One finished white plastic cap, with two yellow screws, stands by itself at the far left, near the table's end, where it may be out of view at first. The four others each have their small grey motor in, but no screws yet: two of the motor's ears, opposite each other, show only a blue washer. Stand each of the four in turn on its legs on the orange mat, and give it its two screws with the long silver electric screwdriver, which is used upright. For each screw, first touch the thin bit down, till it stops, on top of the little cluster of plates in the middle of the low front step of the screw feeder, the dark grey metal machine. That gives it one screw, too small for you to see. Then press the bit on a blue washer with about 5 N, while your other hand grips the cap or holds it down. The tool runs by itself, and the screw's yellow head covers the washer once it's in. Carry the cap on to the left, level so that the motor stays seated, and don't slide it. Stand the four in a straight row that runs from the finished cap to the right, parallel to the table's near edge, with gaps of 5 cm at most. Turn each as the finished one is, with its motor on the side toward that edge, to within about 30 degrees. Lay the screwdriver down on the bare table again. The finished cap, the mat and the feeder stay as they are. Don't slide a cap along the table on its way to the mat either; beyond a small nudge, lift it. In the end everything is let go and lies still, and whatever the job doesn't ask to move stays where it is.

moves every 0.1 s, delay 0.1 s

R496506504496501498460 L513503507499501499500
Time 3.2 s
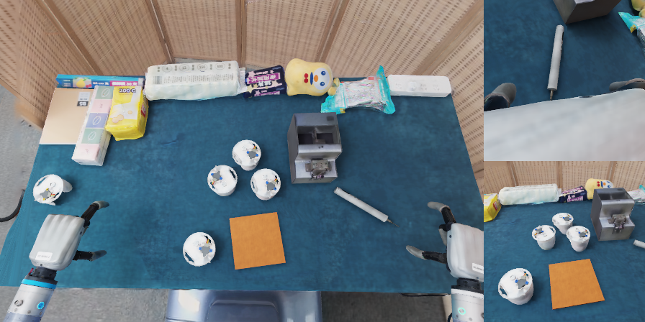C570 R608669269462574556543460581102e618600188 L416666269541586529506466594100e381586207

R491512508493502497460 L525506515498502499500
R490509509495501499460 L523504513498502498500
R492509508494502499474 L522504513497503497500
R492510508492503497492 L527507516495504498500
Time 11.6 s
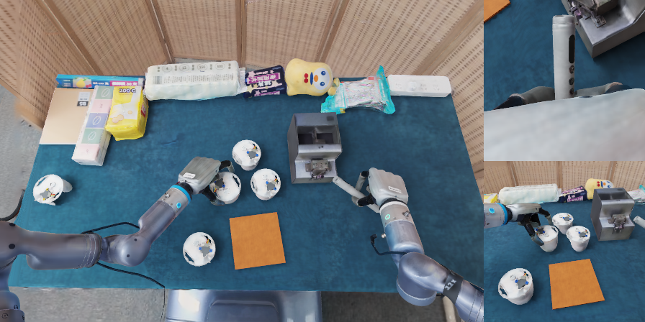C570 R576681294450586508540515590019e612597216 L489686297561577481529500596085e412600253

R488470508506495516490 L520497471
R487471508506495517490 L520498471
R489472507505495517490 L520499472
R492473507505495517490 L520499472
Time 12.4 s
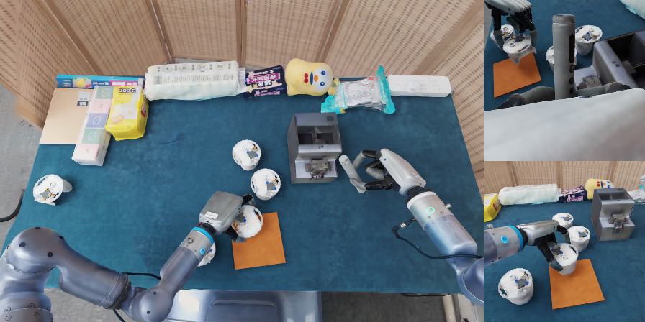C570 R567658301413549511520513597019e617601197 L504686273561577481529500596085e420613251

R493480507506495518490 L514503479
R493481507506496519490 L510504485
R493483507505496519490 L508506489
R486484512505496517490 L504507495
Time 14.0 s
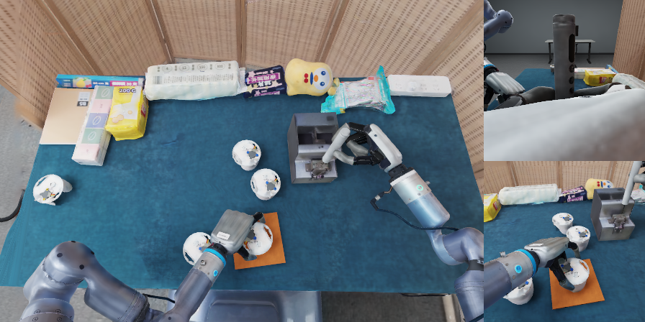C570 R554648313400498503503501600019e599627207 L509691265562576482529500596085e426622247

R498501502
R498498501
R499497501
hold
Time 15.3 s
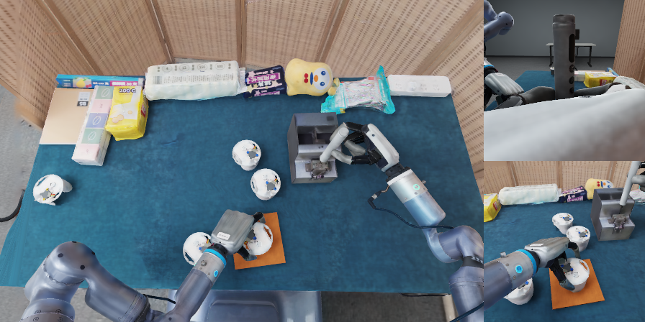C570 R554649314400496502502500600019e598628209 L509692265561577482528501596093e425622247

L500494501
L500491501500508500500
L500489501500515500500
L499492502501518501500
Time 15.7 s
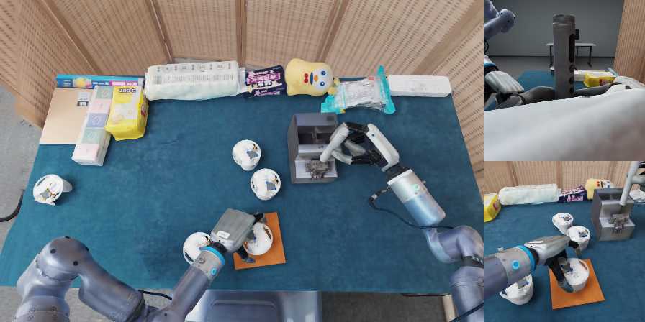C570 R554649314400496502502500600019e598628209 L509688265560576475538501593094e423616250

L500498501501519501500
L500500501501519501500
L499500501501519501500
L499500501501519501500
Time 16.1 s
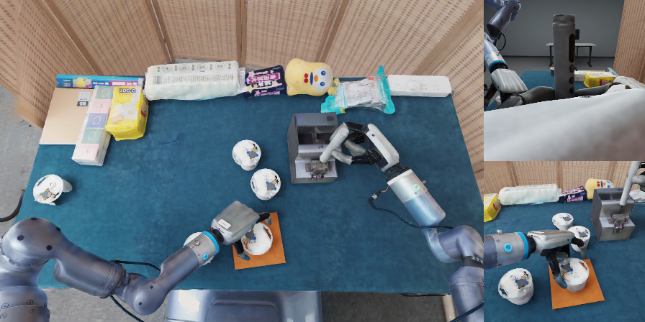C570 R554649314400496502502500600019e598628209 L509687265552576460561501579094e419604255

L499501502502520501500
L500500502502520501500
L500500502503520501500
L500500502503520501500
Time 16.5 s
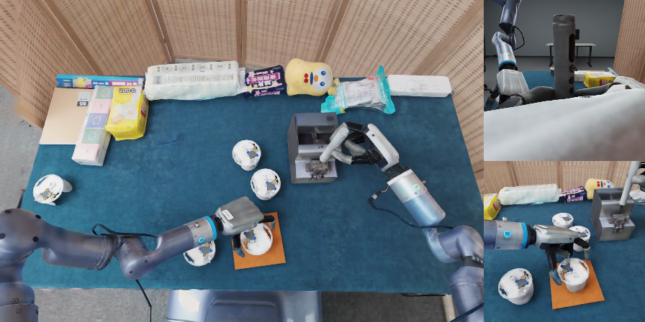C570 R554649314400496502502500600019e598628209 L509688265541575448578501563094e419598257

L499501502503520501500
L500501501504520501500
L501500500504520500500
L502499498502520500500
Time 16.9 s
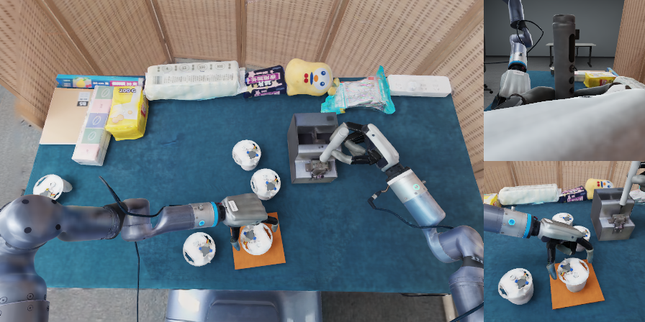C570 R554649314400496502502500600019e598628209 L509688266524576439593501537094e430594261

L502500498502521500500
L502502498501521499500
L502504497501520499500
L502505496501513499500
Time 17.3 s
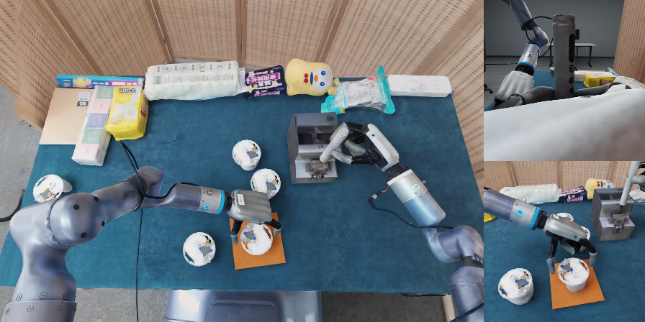C570 R554649314400496502502500600019e598628209 L508689267506577436599501511094e441597263

L502505495501505499500
L502506496
L501506498
L501504498
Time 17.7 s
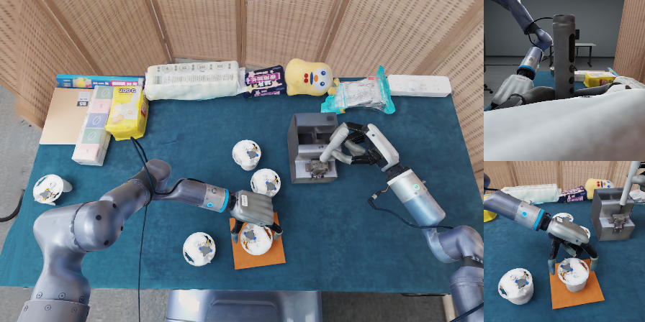C570 R554649314400496502502500600019e598628209 L509691266504577437600500507094e444601262

L501501497
L502500497
L502499498
L501499498
L501499498
L501499498
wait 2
L501500499500500500463
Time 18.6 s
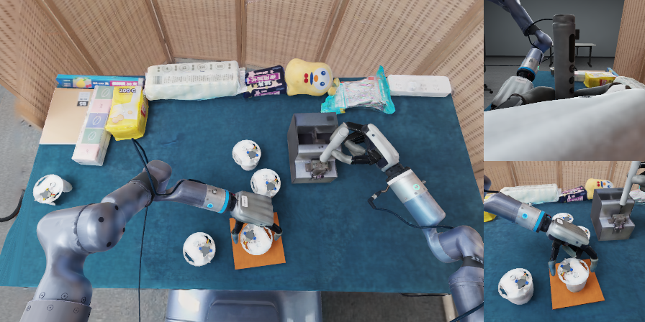C570 R554649314400496502502500600019e598628209 L509691266504577436600500506094e444602261

L501500500500500500463
L500500501500500500480
L500500501500500500480
L500500500500500500480
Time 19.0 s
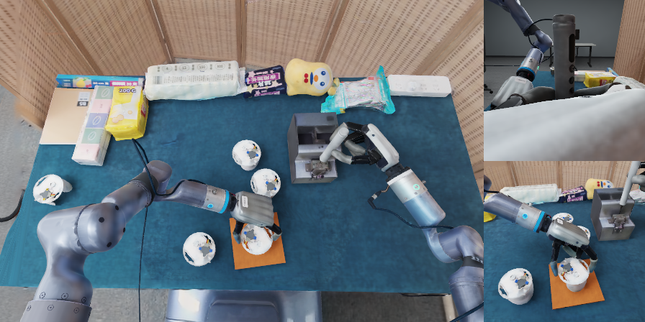C570 R554649314400496502502500600019e598628209 L509691266504577436600500506085e443601261

L500497500500496500490
L500493500500491500490
L499492501499486500490
L499493503499482500490
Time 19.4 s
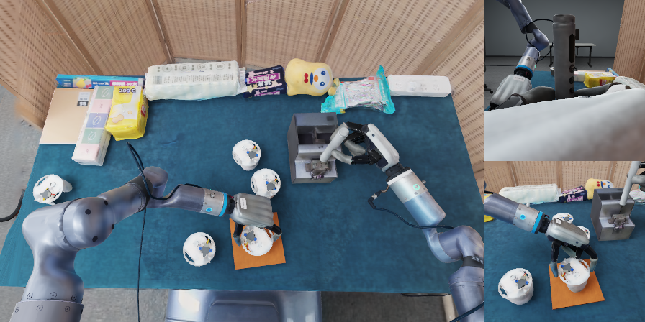C570 R554649314400496502502500600019e598628209 L509690265511577437599500517085e438597262

L499494502499480500490
L500493501499480500490
L500492501498481500490
L500492501498480500490
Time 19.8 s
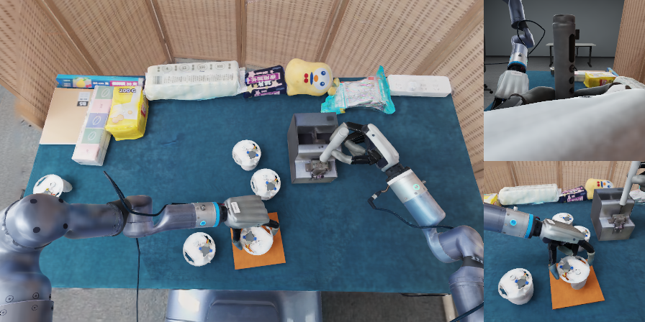C570 R554649314400496502502500600019e598628209 L509688265525578443592499540085e427594261

L500494501498480500490
L501494499496480499490
L502498500497480498490
L503502498497479498490
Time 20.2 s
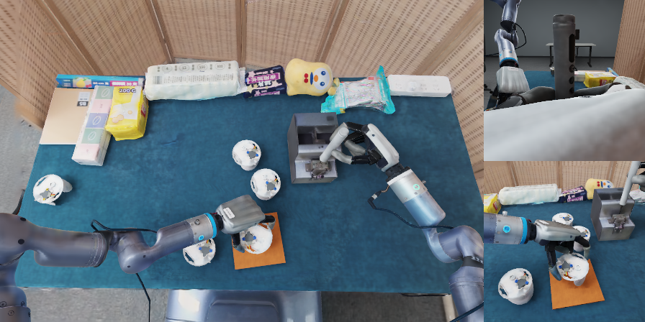C570 R554649314400496502502500600019e598628209 L509686265541578453576499565085e414600254

L502504499498479498490
L500505499497480498490
L499506500498481499490
L500506500499481500490
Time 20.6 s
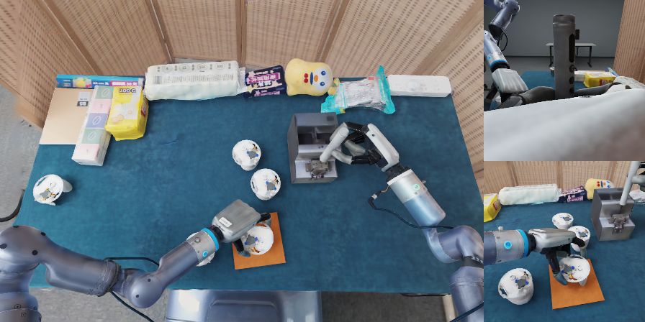C570 R554649314400496502502500600019e598628209 L509688265553577465555500584085e416610250

L500506499499481500490
L500505499500481499490
L501505500500486499490
L501505500500491499490
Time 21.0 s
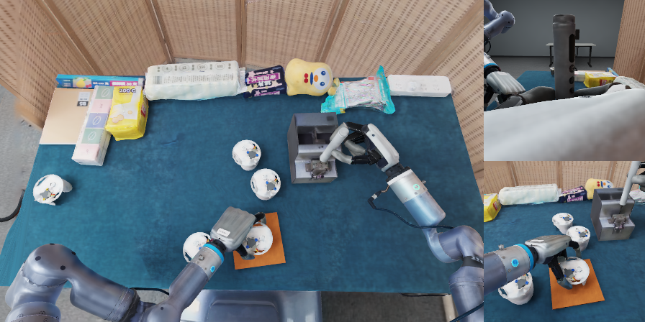C570 R554649314400496502502500600019e598628209 L509691264560577478533500594085e420621245

L499504502500494500490
L499502501
hold
hold
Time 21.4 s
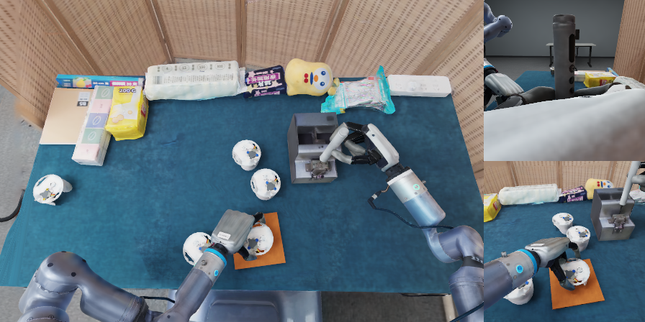C570 R554649314400496502502500600019e598628209 L509691265561577481529500596085e422625243

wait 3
R501502499
R502504499
R503505499
R503504499
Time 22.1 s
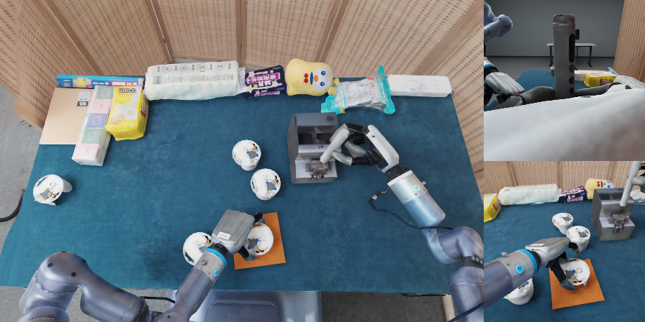C570 R554650313400496502502500600019e597628209 L509691265561577481529500596085e422625243

R502503499
R500502500
R500502500
R500503500
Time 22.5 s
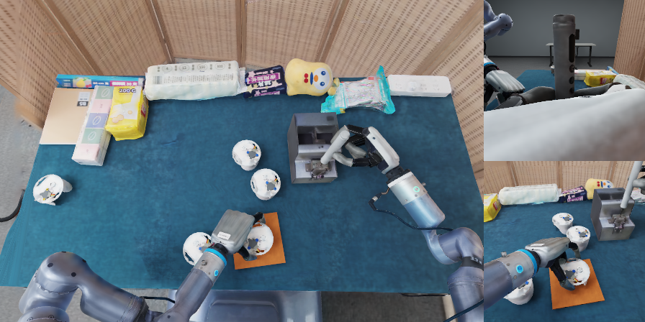C570 R555651313400496502502500600019e597628209 L509691265561577481529500596085e422625243

R500503500
R499503500
R500503500
R500503500
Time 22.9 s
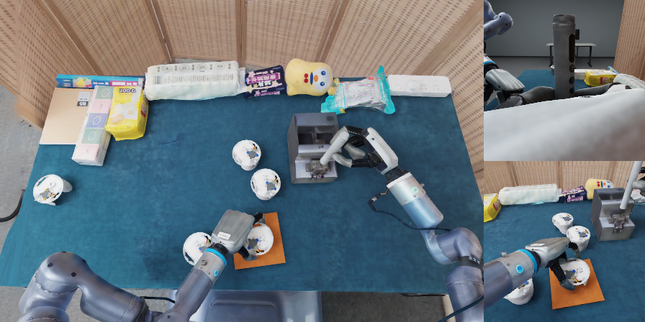C570 R555652313400495502502500600019e596629210 L509691265561577481529500596085e422625243

R500500500
hold
hold
hold
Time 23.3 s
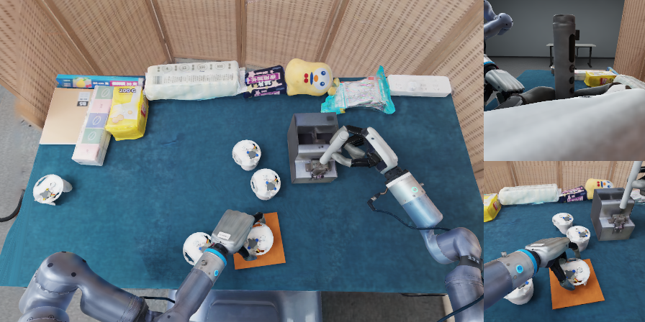C570 R555652313400496502502499600019e596628209 L509691265561577481529500596085e422625243

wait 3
R497491496500498501490
R494482493500497501490
R487487484501495499490
R481497476500494499490
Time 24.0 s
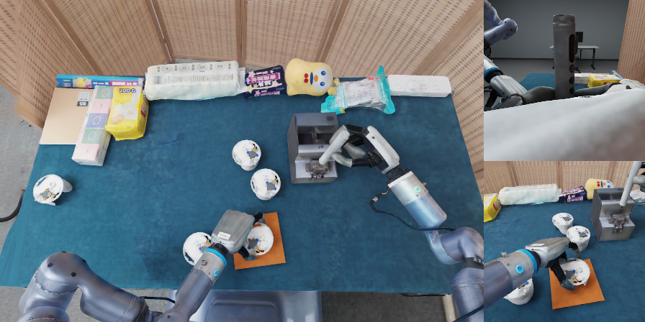C570 R552647310400495498498499600019e598628206 L509691265561577481529500596085e422625243

R481501476499495500490
R482501476500495500490
R480502475500494500490
R478502475500494500490
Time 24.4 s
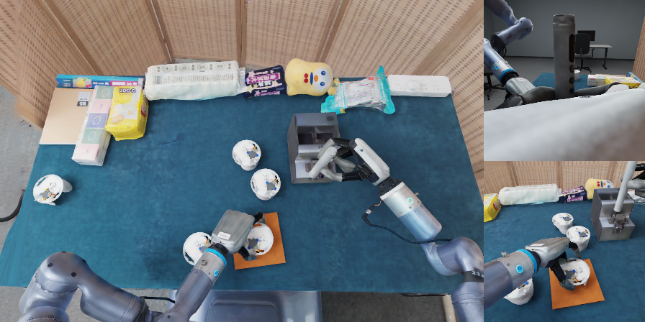C570 R543648299401496489489500599019e600628200 L509691265561577481529500596085e422625243

R478502474500494500490
R477503473500494500490
R478503475500495500490
R478502475500495500490
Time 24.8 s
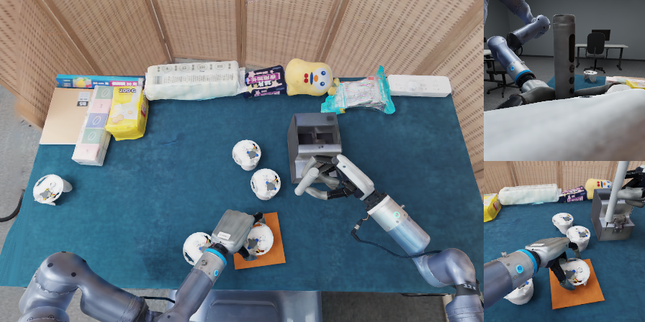C570 R533648289402496481481500598019e600629195 L509691265561577481529500596085e422625243

R477502474500494500490
R478502475500494500490
R478503475500494500490
R477503474500494500490
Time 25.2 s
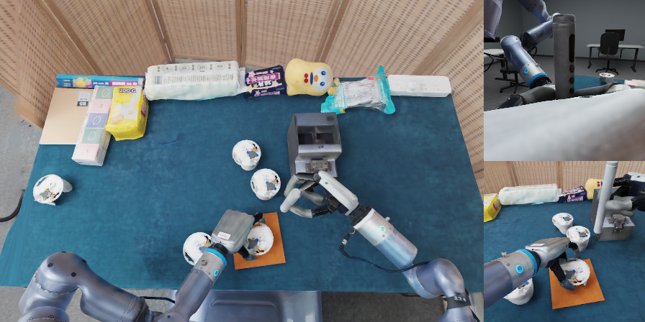C570 R524649279404496472472500596019e599630191 L509691265561577481529500596085e422625243

R477502475500494500490
R480502477500495500490
R483502480500495500490
R485502484500496500490
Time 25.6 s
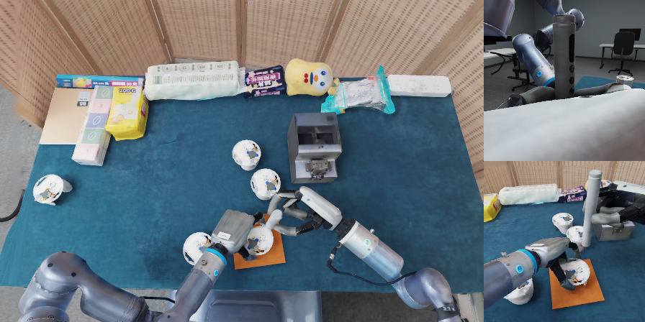C570 R515650269407496464464501593019e598631188 L509691265561577481529500596085e422625243

R488501487500497500490
R493500492
R495503495
R495505495500499500490
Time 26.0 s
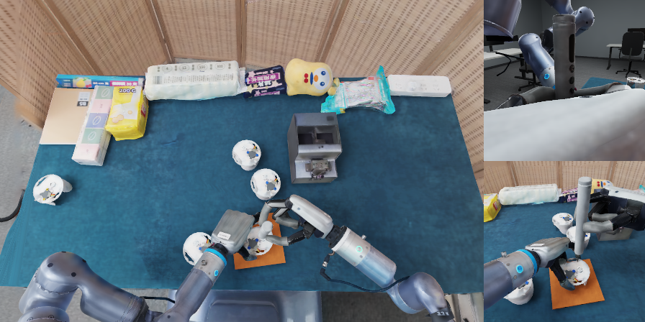C570 R512651266408496462462501592019e598631187 L509691265561577481529500596085e422625243

R494505494
R495504495500498500490
R496503496
R498504499
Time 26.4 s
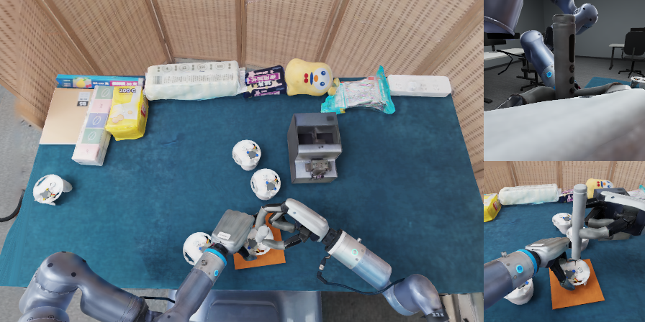C570 R510653263408496460460501592019e597632187 L509691265561577481529500596085e422625243

R499504499
R499505500
R499504500
R499503500
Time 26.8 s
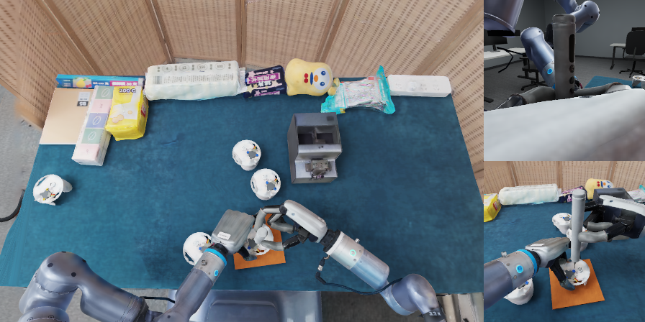C570 R510655263408496460460501592019e596633187 L509691265561577481529500596085e422625243

hold
hold
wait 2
R500501501
R500503502
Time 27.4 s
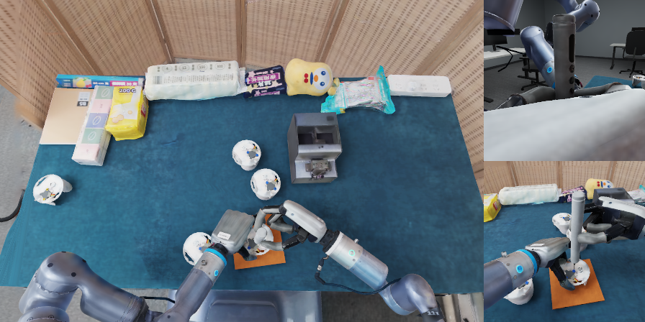C570 R509655263409496460460501592019e596633187 L509691265561577481529500596085e422625243

R500503501
R500503500
R500503500
R500504501
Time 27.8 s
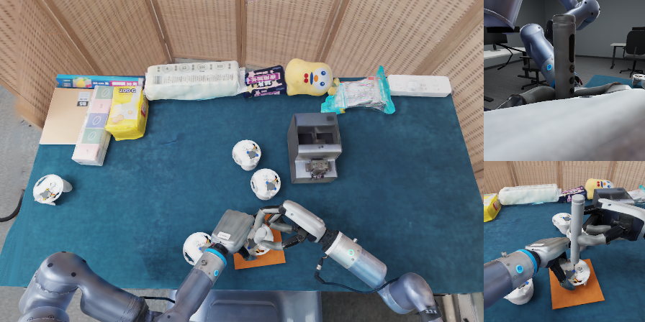C570 R509657263409496460460501592019e595634187 L509691265561577481529500596085e422625243

R500503501
R500503500
R500503500
R501503500
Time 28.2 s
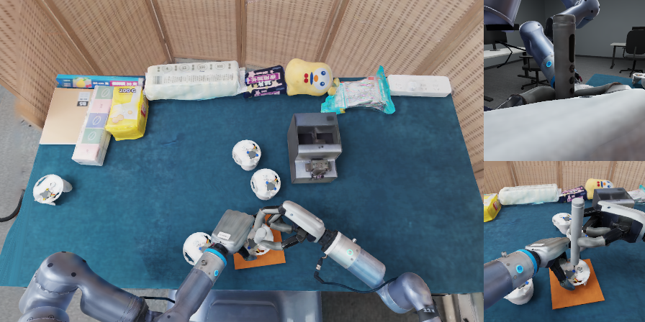C570 R509658263409496460460501591019e594634188 L509691265561577481529500596085e422625243

R502503500e504497503
R502504501e504497503
R502505500
R502506500
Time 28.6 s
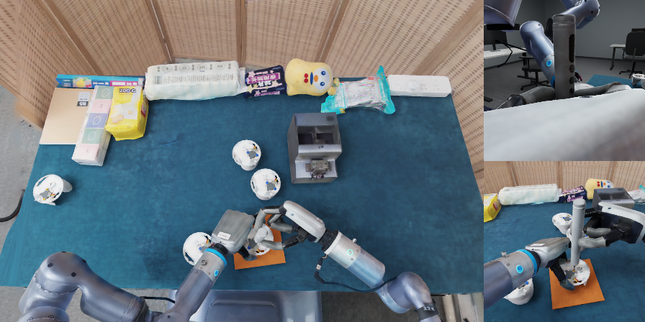C570 R510658263409495460460500591019e595634189 L509691265561577481529500596085e422625243

R502507500
R500500500500500500490
hold
hold
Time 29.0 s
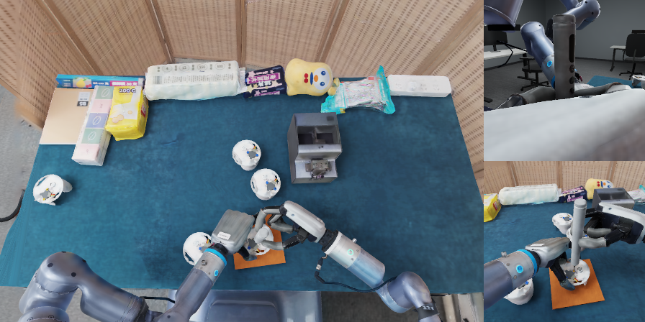C570 R510658264409494460460500591019e594634189 L509691265561577481529500596085e422625243

hold
hold
R502492502500501500490 L499501500500500500520
R504483504500503500490 L499500500500500500520
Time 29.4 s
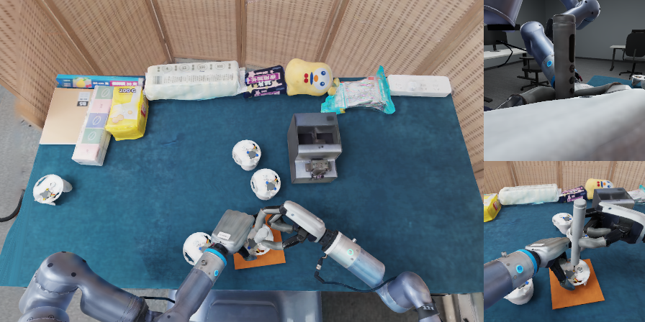C570 R510657264409494460460500592019e595633188 L509691265562577481529500596085e422625243

R513483514500505500490 L499499500500500500511
R521488523500506500490 L501496500
R518492522500505500490 L500496501
R517494521500505500490 L500493501501505500500
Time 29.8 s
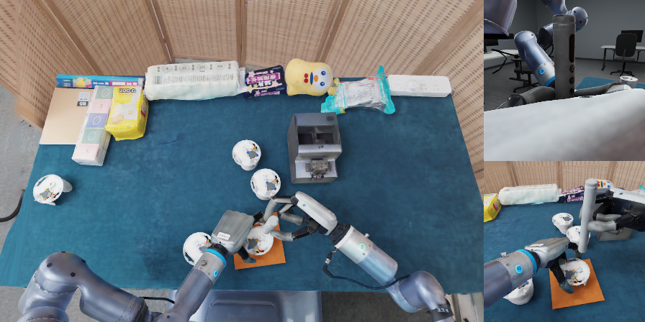C570 R516652269406494466466500594019e598631188 L509691265561577481529501596094e421624243

R521495525500506499490 L500490501501510500500
R523495527500506499490 L501490501501512500500
R522495527500506500490 L501494501500513500500
R522495527500506500490 L501498500500513500500
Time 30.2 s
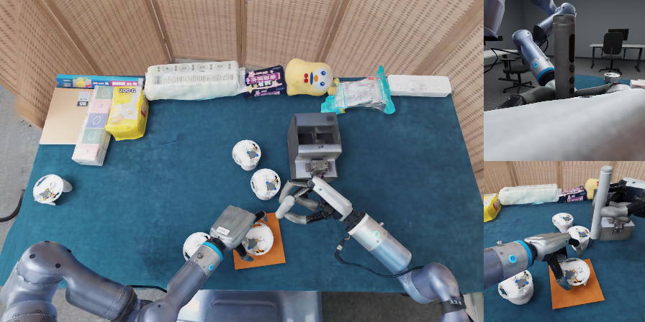C570 R525650280403495475474501597019e600629192 L509688265558576472543501590094e418616248

R521495526500506500490 L499500500501512501500
R521495526500506500490 L500499500501513501500
R522495527500506500490 L501499500501513500500
R522495527500506500490 L500499500501512500500
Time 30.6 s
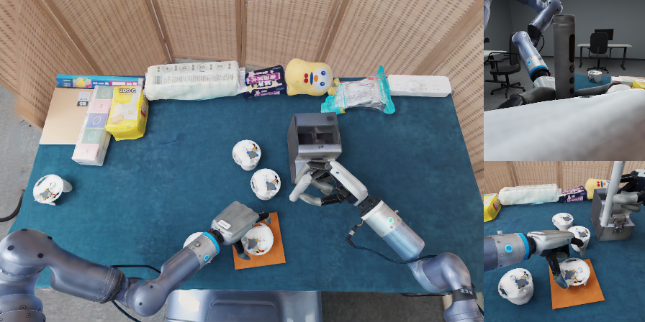C570 R535649291402496483483501599019e601628196 L509688265553576463558500582094e415608251

R522495527500506500490 L500501500501513501500
R522495528500506500490 L500502501501514501500
R521495526500506500490 L500502501501513500500
R519498526500506501490 L500505500501507501500
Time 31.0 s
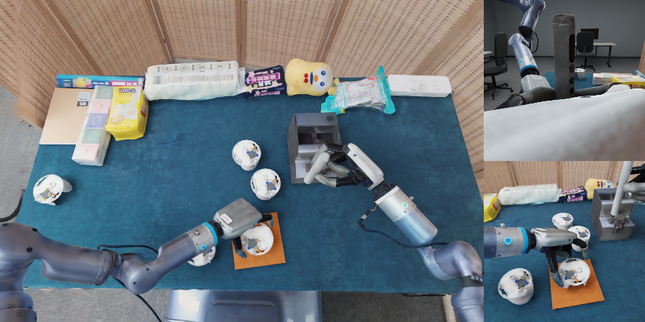C570 R544648301400496492492502600019e601627201 L509689265546576454571500570094e414605252

R517500525500505501490 L499508500501503501500
R514500521500504500490 L501507499
R509499515501503500490 L500505499
R508502511 L501502498
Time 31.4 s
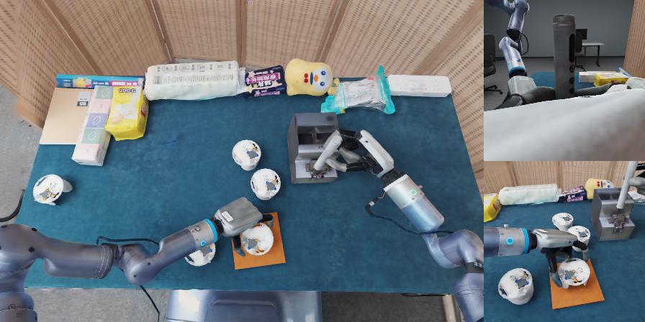C570 R551648310400497498498502600019e600626206 L509691266544577453572500569094e414605252

R507504509500502501490
R505504508
R504503506500502500490
R503501505
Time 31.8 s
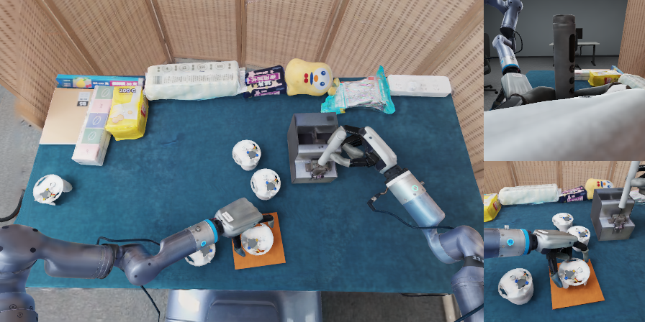C570 R553651313400497501500502600019e599626209 L509692266544577453573500569094e414606252

R503502503
R503503502501501501490
R503503501
R503503501
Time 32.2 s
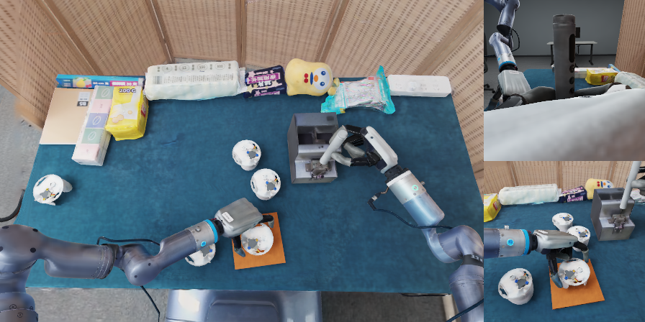C570 R555652313400496502502502600019e598627210 L509692265544577453573500569094e414606252

R502502501
R501502501
R501502501
R501502500
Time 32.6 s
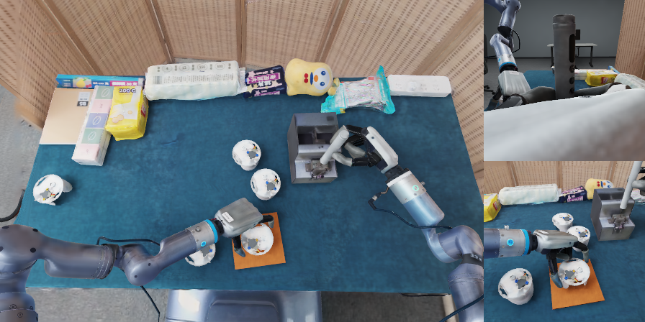C570 R555652314400495501501501600019e597627211 L509692265544577453573500569094e414606252

R500502500
R500502501
R501502500
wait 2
R498492497 L500500500500500500463
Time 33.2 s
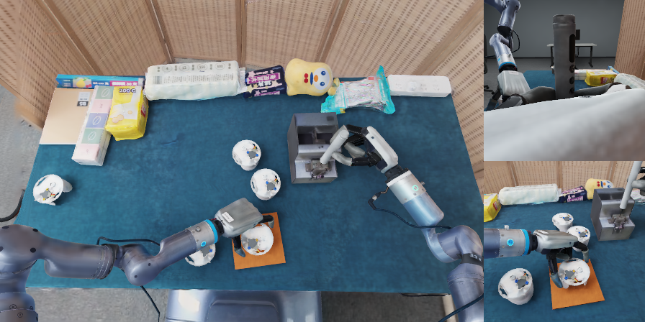C570 R555652314400495502501501600019e597627210 L509692265544577453573500569094e414606252

R495483493499498500490 L500500500500500500463
R486484484500495500490 L500500500500500500480
R478491476501494500490 L500500500500500500480
R478496476500495501490 L500500500500500500480
